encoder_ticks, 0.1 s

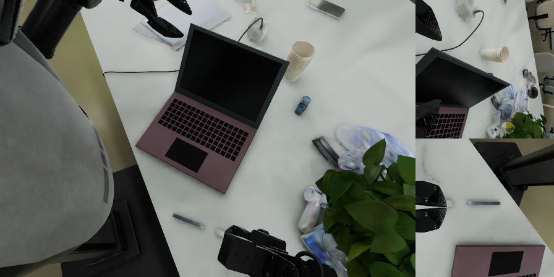R joints -91 -64 129 -106 -5 -22 46, 258 -192 78, -29 43 -86, 67 73 14, 0. L joints 19 16 40 -134 -5 49 -75, 369 361 215, 68 -49 -54, -55 -83 6, 92. Camera 205 -188 706, 15 37 -92, 93 -37 0
1014,1315,3514,842,1987,1797,2577,0,2264,2226,2504,525,1994,2609,1192,92

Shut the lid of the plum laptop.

1014,1315,3514,842,1987,1797,2577,0,2148,2298,2342,576,1956,2646,1204,92
